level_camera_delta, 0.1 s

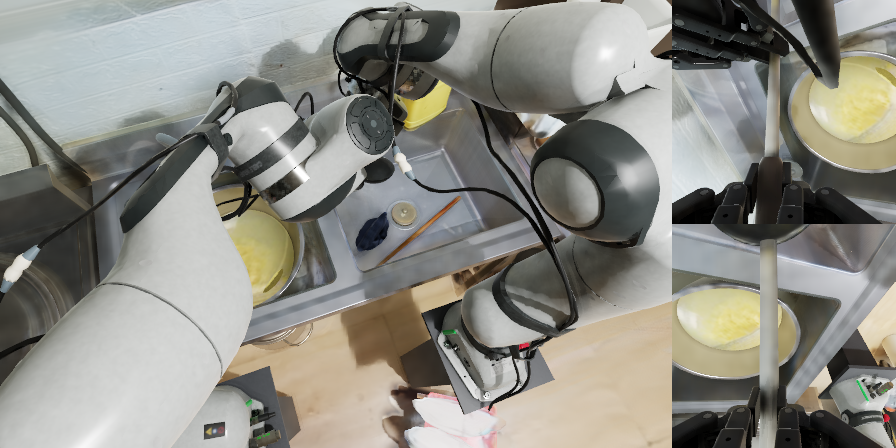R -21 741 462, -46 76 -46, 57 -14 -81, 17. L -100 646 420, -40 83 40, -5 41 -91, 23. Camera 1196, 0 92 40, 100 0 0

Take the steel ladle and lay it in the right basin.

R500500500500500500483 L500500500500500500527
